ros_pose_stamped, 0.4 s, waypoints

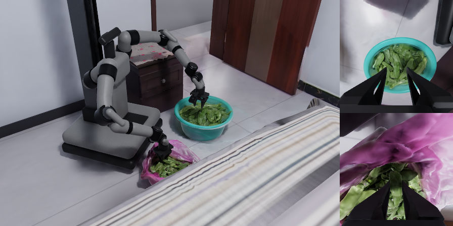R 347 -157 119, -7 7 -100, 44 90 3, 27. L 452 201 285, -3 -1 -100, -98 20 2, 47. Camera 827 -1398 1346, -27 78 -56, 94 33 0
right_pose: {position: {x: 0.3467, y: -0.1570, z: 0.1189}, orientation: {x: -0.227, y: -0.973, z: -0.025, w: 0.042}}
right_gripper: {position: 0.0267}
left_pose: {position: {x: 0.4520, y: 0.2007, z: 0.2851}, orientation: {x: 0.631, y: -0.776, z: -0.006, w: 0.012}}
left_gripper: {position: 0.0473}

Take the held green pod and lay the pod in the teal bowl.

right_pose: {position: {x: 0.3671, y: -0.1623, z: 0.2186}, orientation: {x: -0.313, y: -0.931, z: -0.181, w: 0.045}}
right_gripper: {position: 0.0234}
left_pose: {position: {x: 0.4394, y: 0.1275, z: 0.3258}, orientation: {x: 0.544, y: -0.808, z: 0.126, w: 0.190}}
left_gripper: {position: 0.0487}
